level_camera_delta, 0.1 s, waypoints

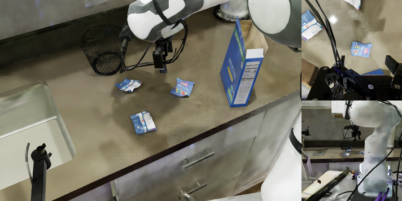R 52 682 786, 17 98 7, 24 -11 96, 88. Camera 824, 0 74 67, 100 0 0

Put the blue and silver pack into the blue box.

R482523510502509511499
